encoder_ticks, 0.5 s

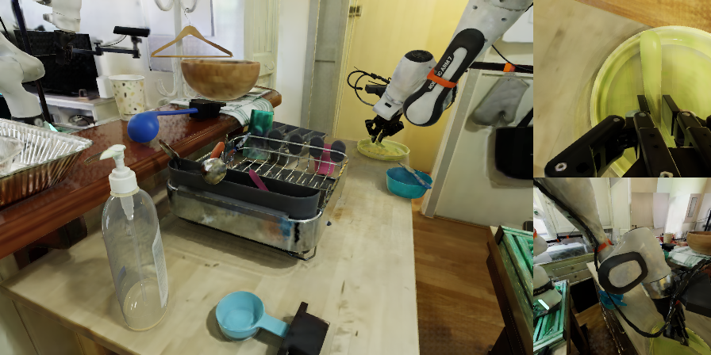R joints -36 28 -15 -121 -33 178 -129, 449 -514 54, 21 -46 -86, -92 -40 -1, 16. Camera 388 611 396, 36 -82 -44, -91 -42 4
1638,2368,1873,666,1672,4069,580,16

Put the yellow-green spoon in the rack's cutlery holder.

1638,2196,1992,609,1813,3896,696,0
